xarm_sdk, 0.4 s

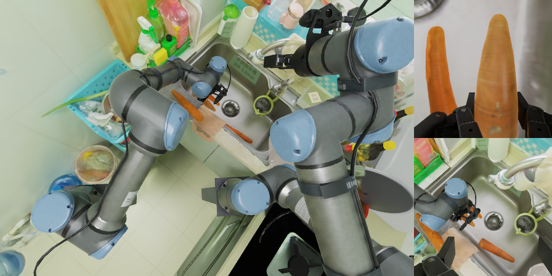R 370 -361 1271, 49 2 -87, 1 -100 -2, 88. L 525 -215 694, -11 9 -99, -76 64 14, 45. Camera 34 -57 1748, 25 -15 -96, -6 -99 14
right.set_servo_cartesian([370.0, -360.9, 1271.3, -178.7, -29.4, -0.1])
right.set_gripper_position(850)
left.set_servo_cartesian([524.6, -215.2, 694.1, 171.7, 0.1, -130.3])
left.set_gripper_position(435)

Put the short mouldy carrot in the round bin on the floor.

left.set_servo_cartesian([524.9, -215.5, 697.4, 171.9, 0.1, -130.2])
left.set_gripper_position(42)
